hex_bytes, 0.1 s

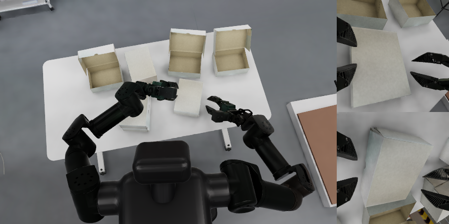R 188 1271 444, -53 65 54, 14 -57 81, 34. L 22 1230 491, 59 77 24, -16 41 -90, 34. Camera 1320, -1 95 30, 100 1 0

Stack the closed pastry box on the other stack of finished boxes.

7FD8078557BA7EA7BFA5678F83286D800800800A6A
